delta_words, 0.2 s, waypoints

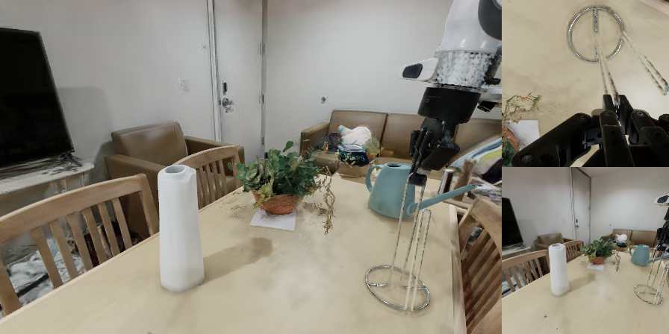R 317 187 430, -12 99 2, -25 -1 -97, 6. Camera 458, 0 35 94, 100 0 0

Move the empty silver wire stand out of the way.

R left 12 up 2 away 13 tipaway 2 tipleft 3 close 6
